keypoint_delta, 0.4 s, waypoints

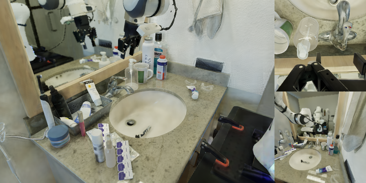R -50 282 836, -21 97 15, -61 -1 -80, 62. Camera 504, 0 50 86, 100 0 0

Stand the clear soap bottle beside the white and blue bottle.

R520507546511500503501501499
